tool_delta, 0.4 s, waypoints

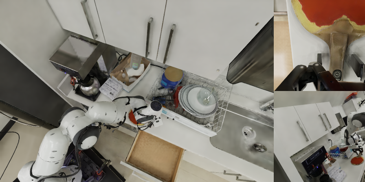R 107 1167 308, -1 100 -1, 43 2 90, 55. Camera 1185, -1 89 45, 100 1 0

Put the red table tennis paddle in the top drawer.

R499501501499500500447
